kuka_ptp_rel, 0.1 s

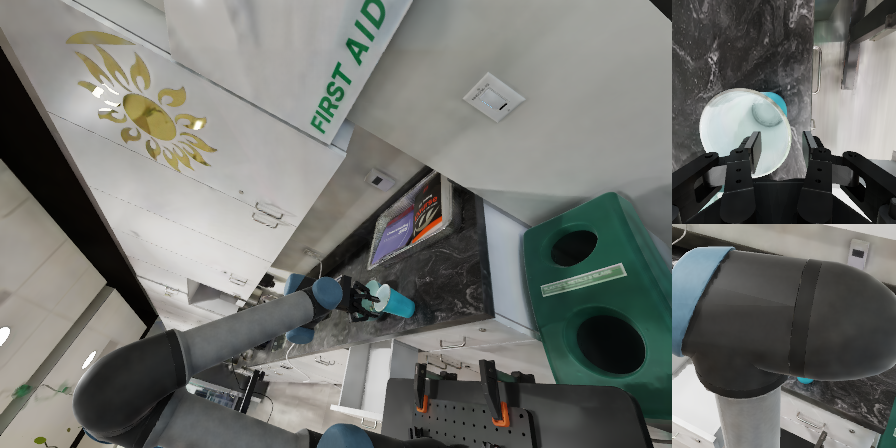R joints -166 -85 133 -145 -92 104, 383 226 342, 13 0 -99, -99 0 -13, 38. Camera 59 -550 767, 57 79 -22, 24 -42 -88

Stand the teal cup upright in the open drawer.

PTP_REL {A1 -0.05, A2 0.86, A3 0.10, A4 -0.81, A5 0.03, A6 -0.05}
GRIP(19.8)
